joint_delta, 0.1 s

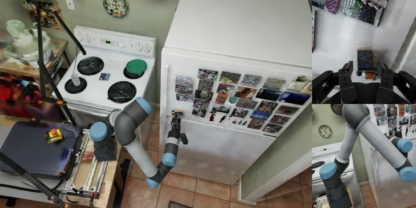R joints -223 -55 109 -234 26 71, 513 11 296, 29 96 0, 31 -10 -95, 48. Camera 326 -713 1481, 4 58 -81, 100 -6 0

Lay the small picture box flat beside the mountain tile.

R504502497500497500501
